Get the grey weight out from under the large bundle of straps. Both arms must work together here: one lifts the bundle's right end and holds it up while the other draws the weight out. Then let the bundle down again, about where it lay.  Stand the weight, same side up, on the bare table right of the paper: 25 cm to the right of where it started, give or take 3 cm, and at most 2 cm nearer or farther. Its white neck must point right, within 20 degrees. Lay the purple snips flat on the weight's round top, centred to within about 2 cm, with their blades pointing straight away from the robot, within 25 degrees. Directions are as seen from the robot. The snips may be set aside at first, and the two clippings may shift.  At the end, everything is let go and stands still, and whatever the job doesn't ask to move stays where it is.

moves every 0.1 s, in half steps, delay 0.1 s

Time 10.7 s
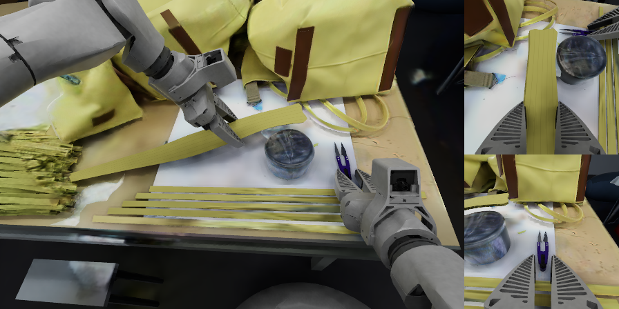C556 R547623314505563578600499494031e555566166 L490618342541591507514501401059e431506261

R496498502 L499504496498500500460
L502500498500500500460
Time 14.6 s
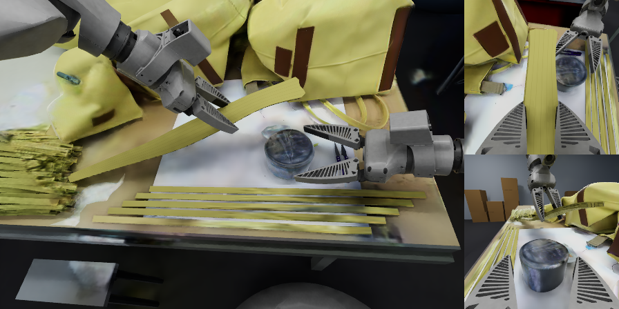C556 R521612322407526528529501596118e593560220 L488602341554584508515501401058e423500256

R485504506e501494510
R501498510
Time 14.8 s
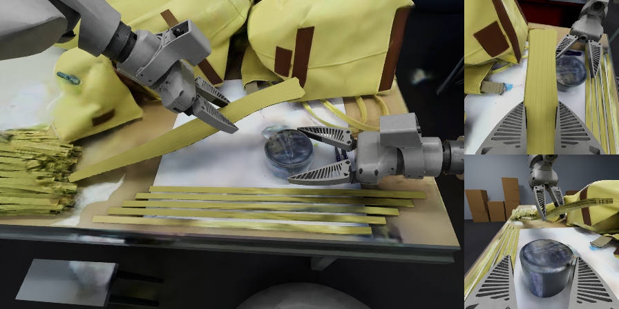C556 R518613322407526527528501596118e592560221 L488602341554584508515501401058e423500256

R505496507
R502496504502500502460
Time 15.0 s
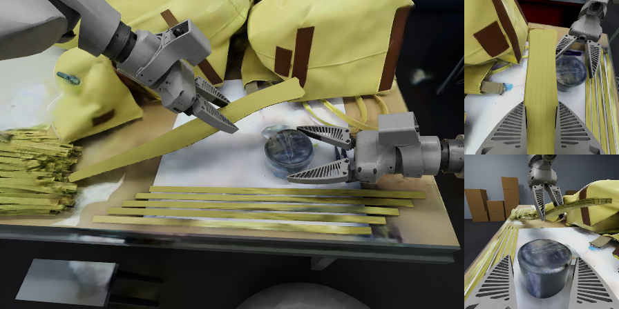C556 R518613323407526527528500596118e592559222 L488602341554584508515501401058e423500256

R502496502502500502460
R500494500500500502460
